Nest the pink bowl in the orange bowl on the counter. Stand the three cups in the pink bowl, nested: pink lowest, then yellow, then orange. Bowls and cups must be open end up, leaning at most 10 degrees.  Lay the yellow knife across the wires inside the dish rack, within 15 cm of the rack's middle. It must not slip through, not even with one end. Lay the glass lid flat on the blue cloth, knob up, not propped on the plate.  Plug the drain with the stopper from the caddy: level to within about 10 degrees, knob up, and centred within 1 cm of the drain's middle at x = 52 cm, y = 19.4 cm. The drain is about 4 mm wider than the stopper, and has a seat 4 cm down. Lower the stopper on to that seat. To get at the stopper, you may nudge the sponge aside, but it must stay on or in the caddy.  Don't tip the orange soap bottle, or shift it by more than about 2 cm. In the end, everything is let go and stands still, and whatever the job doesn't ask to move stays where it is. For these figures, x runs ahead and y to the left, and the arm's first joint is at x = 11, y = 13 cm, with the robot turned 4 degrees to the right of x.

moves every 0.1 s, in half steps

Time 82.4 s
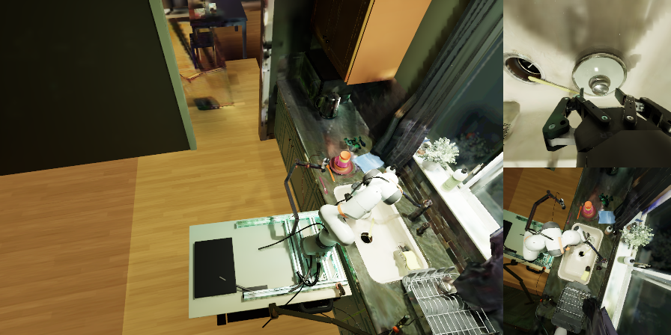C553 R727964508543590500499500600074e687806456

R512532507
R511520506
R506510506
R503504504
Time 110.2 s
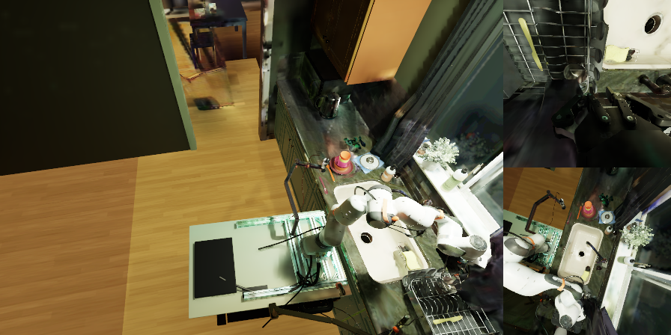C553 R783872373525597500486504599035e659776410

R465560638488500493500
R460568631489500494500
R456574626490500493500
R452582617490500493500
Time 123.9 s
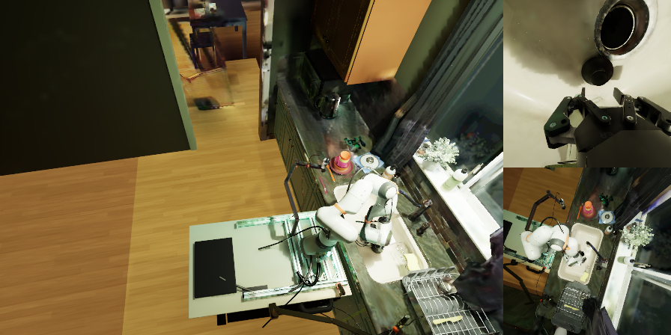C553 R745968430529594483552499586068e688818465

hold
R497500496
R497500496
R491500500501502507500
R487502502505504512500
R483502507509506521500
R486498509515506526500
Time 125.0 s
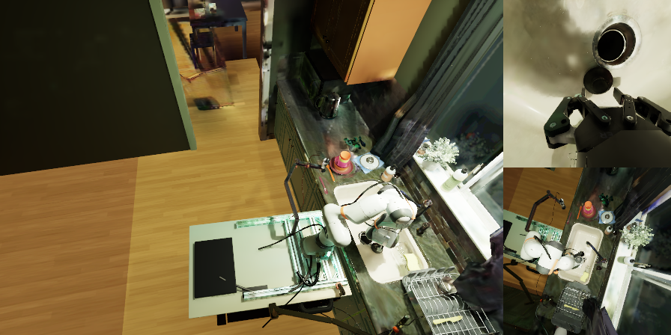C553 R741969431508599493557501582068e696805427

R486514513511498517500
R482540517507498513500
R482554522502498508500
R482562525501498507500
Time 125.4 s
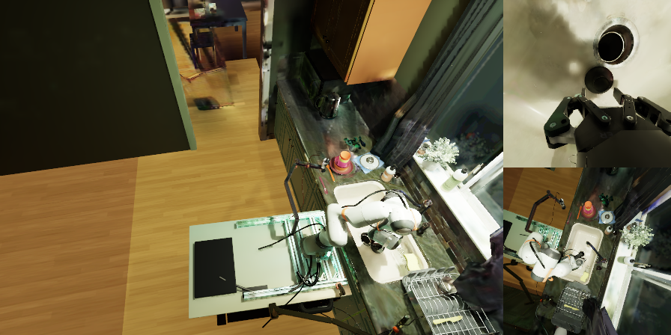C553 R740969431504600497557500582068e696805416

R486558522501498507500
R489552517
R492542511
R491536509
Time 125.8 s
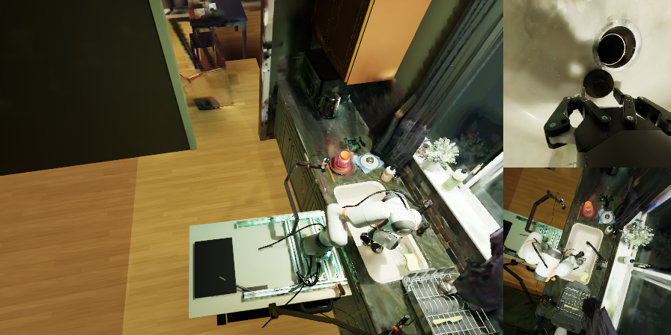C553 R740972432503600497556501583068e698807417

R491532509
R490530510
R490532510501502503460
R490530510501500503460
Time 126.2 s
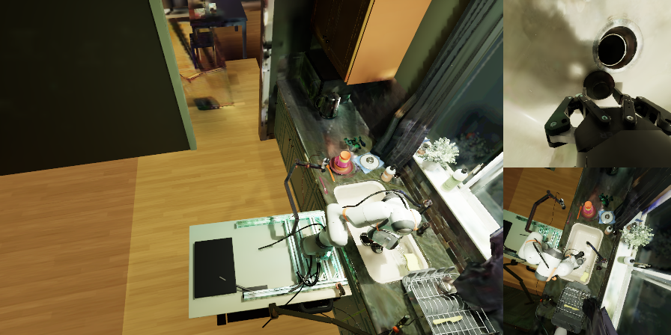C553 R739974433502600496557502582060e698808418

R494524508502498501460
R500514504502498501460
R503504499500498500460
R504500497500498500460
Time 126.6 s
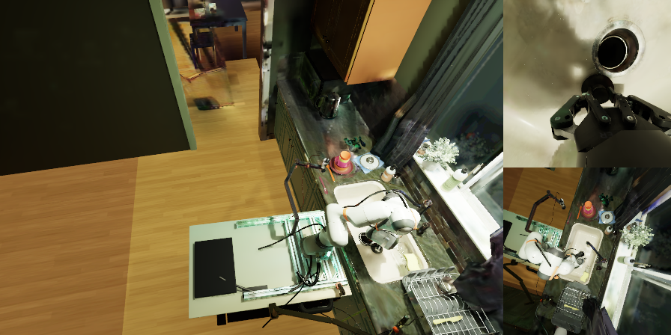C553 R738976434502600497557502582041e700810419

R504500497500500500460
R504500497500498500460
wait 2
R502476501503500499490
R499452506
R484450530512498502490
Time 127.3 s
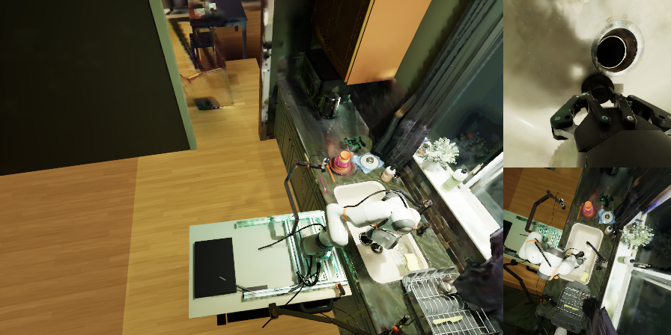C553 R739975435502600498557501582041e699810419

R467448550520498506490
R447458565525498509490
R438468567526498511490
R436474570527498512490
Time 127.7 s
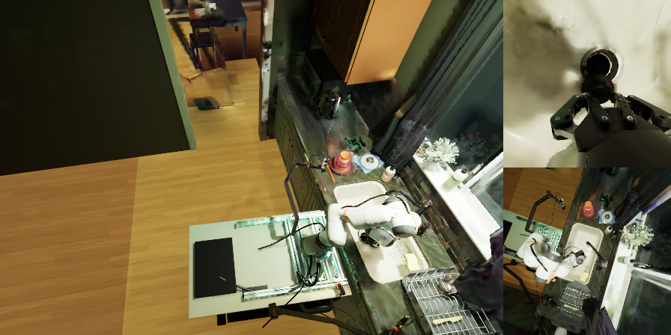C553 R734972445499600510557493582041e698809412

R438480574528498511490
R445494566527500510490
R451504558523500508490
R468514539518500505490
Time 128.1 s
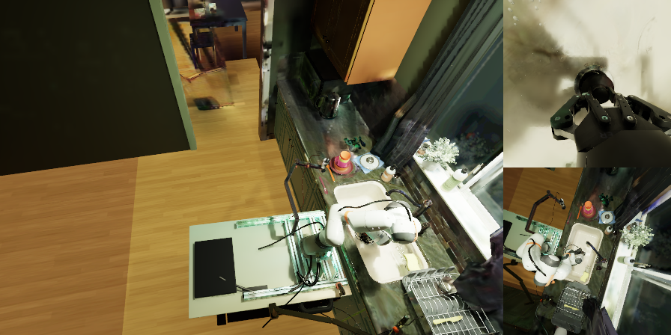C553 R727973454494598520557487581041e699812406

R481518526512500502490
R493518514507500499490
R503518506
R506512501
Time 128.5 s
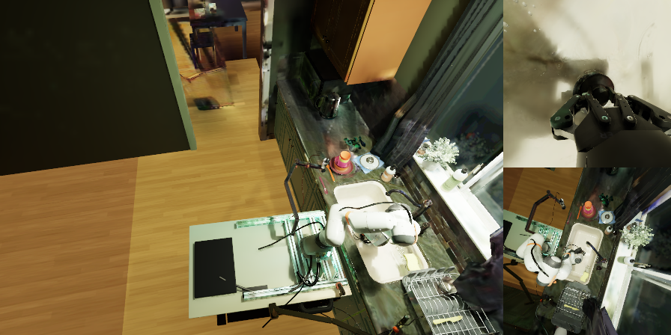C553 R725977456493597524558484580041e701816405

R506504501
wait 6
R502498496
R505498491
R505500487
R508500481
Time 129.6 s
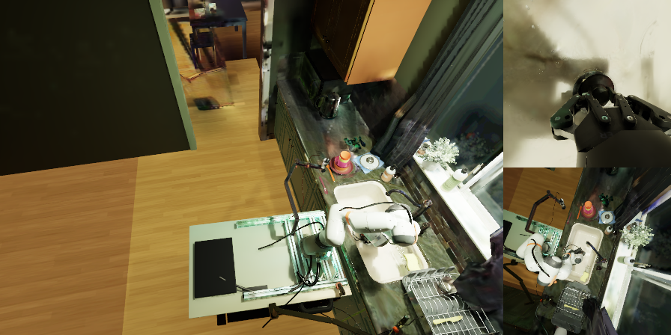C553 R725978456493597524558484580041e701817405

R508500477
R509498480
R505500482498498499490
R504502484494498499490
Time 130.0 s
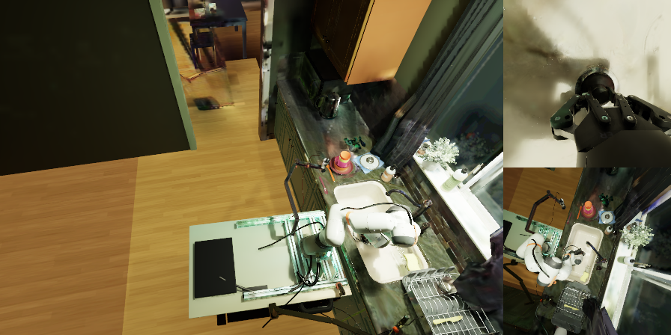C553 R726979453494597523558484580041e702818405

R503506490486498497490
R502508496481498497490
R503508499479500498490
R505504498477502497490
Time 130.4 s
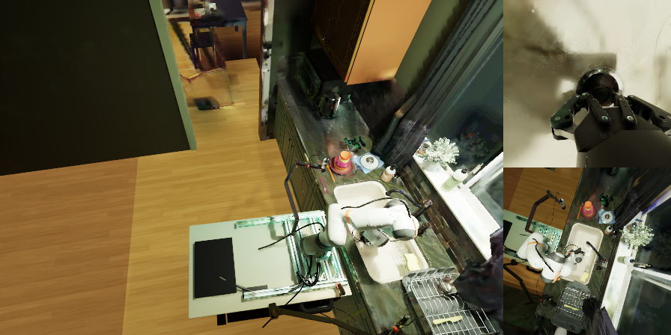C553 R725982453494598516555490583041e703818414

R505502498480504496490
R506496497482504495490
R505496498484506496490
R505496498486506497490
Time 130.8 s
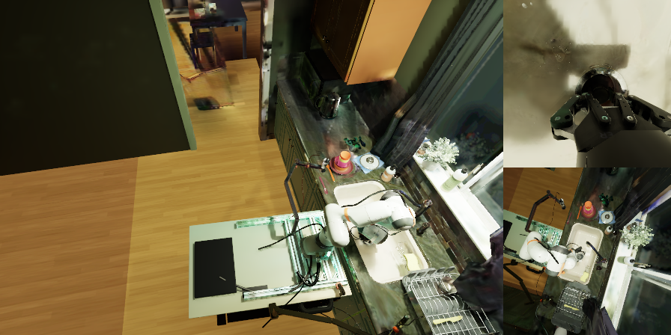C553 R726985453495600507554496584041e703818427

R505496498488506496490
R504498500490506497490
R502502501492506498490
R502504501492506498490
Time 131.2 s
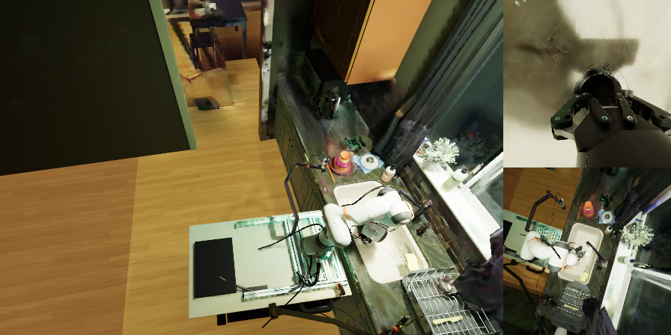C553 R726986454497600502554500584041e702818434

R500510500494506499490
R499514502496506500490
R501514503496506498490
R501514503
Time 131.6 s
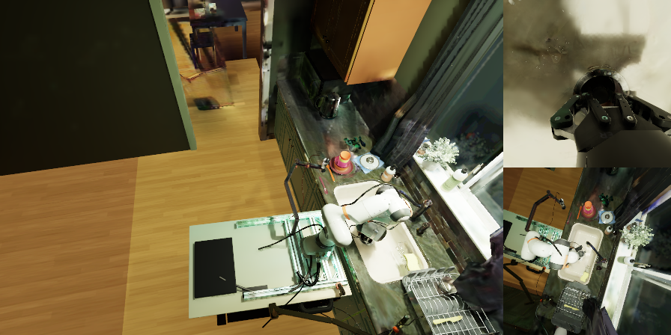C553 R726987454497600499554502584041e702819438

R501520503
R501522503
R501522503
R501522503
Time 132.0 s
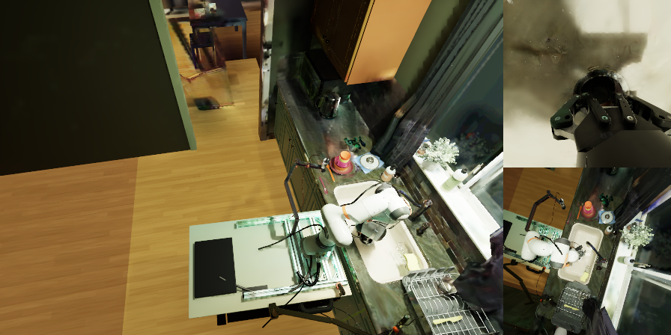C553 R726987454498600499554502584041e702819440

R501522503499506502490
R501522503499506502490
R501522503499506502490
R501522503499506502490
R501522503499506502490
R501522503499506502490
R502512501500502500514
R500502500500500500514
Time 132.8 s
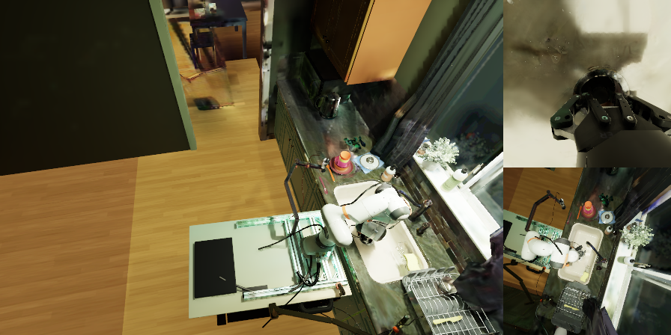C553 R726987454498600499554502584044e702819440

R500480500500500500514
R500456500500500500509
R499424497
R497396496
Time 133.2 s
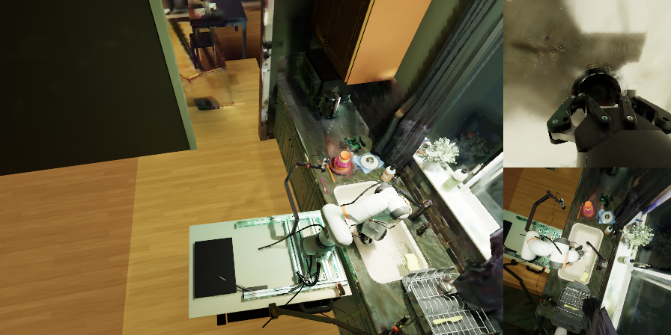C553 R727985454499600499554501584055e701817439

R490364488
R492340480
R487326468
R482320457
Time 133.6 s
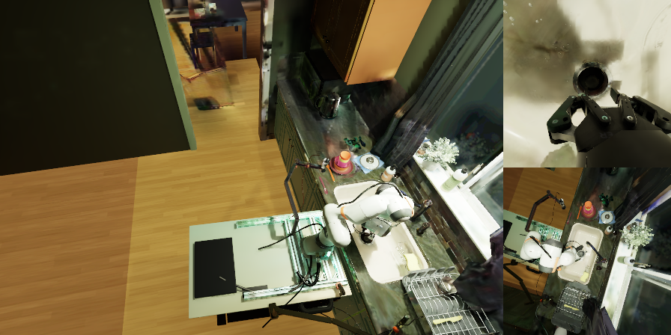C553 R730968455499600501555500584055e694803430

R476340456
R471360457
R467404464495498502500
R467440473494498503500
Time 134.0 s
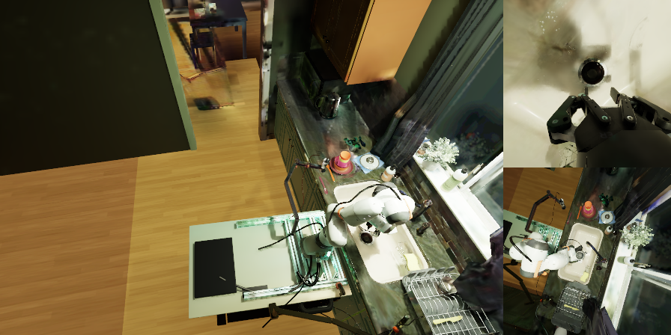C553 R730951451500600501555499584055e682790421

R468468479495498504500
R473480483495498504500
R477484483
R480484483
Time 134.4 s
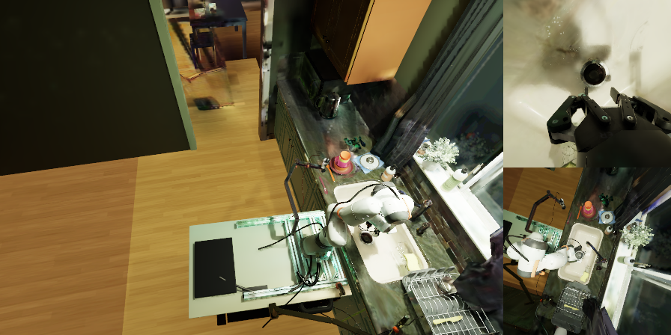C553 R728949451499600500554500584055e680788420

R485484485
R490486488
R495490493
R498496499
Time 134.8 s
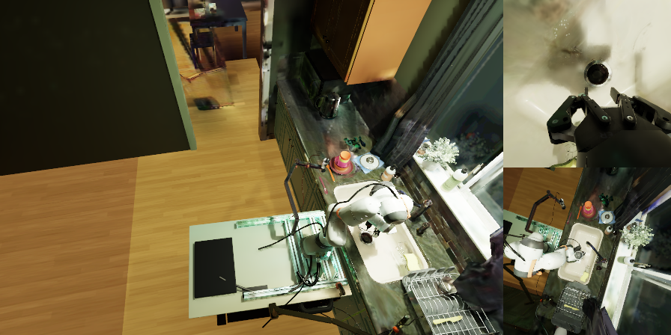C553 R727947449498600499554502584055e678786420

hold
R501502503
R501504503
R501504503
R501504503
R501504503
R501504503
R501504503
R501504503
R501504503
R501504503
R501504503
R503504504
R504502502
R504502502
R506500501
R506500501
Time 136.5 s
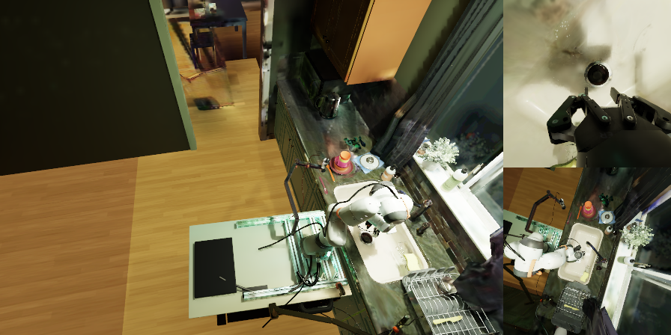C553 R726947449498600499554502584055e678786420

R504500500
hold
hold
hold
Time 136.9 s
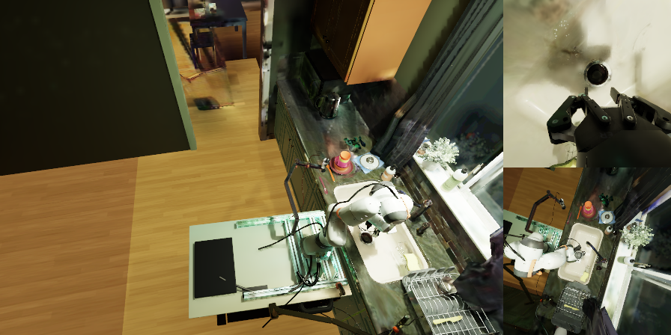C553 R727947449498600499554502584055e678786420

hold
hold
hold
hold
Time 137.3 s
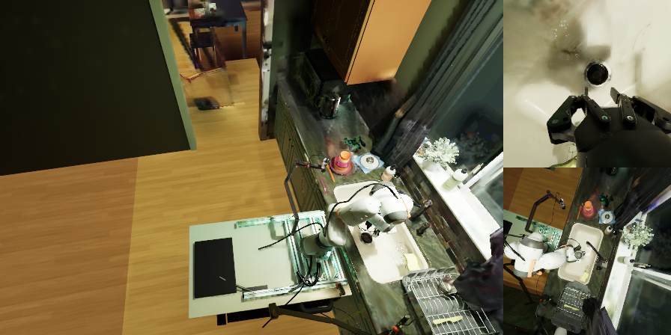C553 R727947449498600499554502584055e678786420

hold
hold
hold
hold
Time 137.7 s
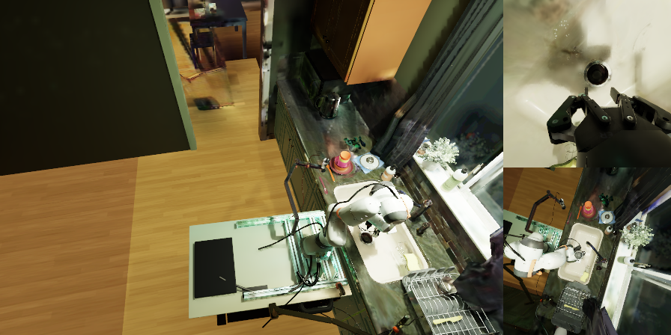C553 R727947449498600499554502584055e678786420

done
